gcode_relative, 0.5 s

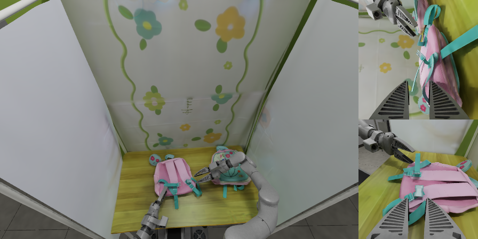R 468 -165 93, -14 81 -57, 98 21 6, 38. L 387 54 100, 91 -39 -14, -11 9 -99, 46. Camera -46 -18 1259, 68 -2 -73, -2 -100 1

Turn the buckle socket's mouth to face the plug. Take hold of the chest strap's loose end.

T1 G91 G1 X-2.8 Y0.2 Z-3.9 A0.1 B0.7 C0.0 S38.7
T2 G91 G1 X4.1 Y-23.3 Z-6.2 A13.0 B-3.9 C-5.6 S35.2
